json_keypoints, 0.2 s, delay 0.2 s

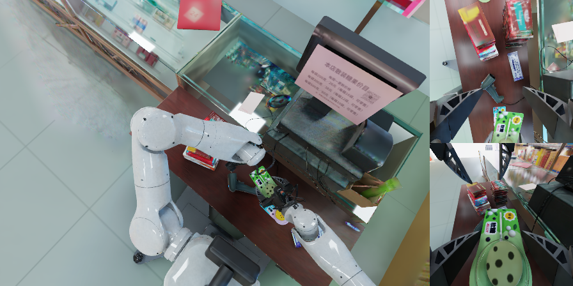R 362 -3 196, 30 73 -61, 93 -36 2, 79. L 377 151 244, 9 7 -99, 98 -17 7, 88. Camera 111 84 1276, 24 18 -95, 60 -80 0
{"right": {"points": [326.9, -91.4, 269.8, 316.2, 14.6, 195.4, 408.8, -21.4, 197.3]}, "left": {"points": [366.3, 142.3, 363.1, 429.9, 141.6, 247.9, 323.5, 159.9, 239.8]}}

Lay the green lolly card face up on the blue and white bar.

{"right": {"points": [300.1, -195.4, 244.3, 317.4, -94.1, 170.4, 385.1, -137.3, 170.7]}, "left": {"points": [358.8, 140.6, 383.9, 422.7, 139.5, 268.4, 314.8, 157.9, 260.7]}}
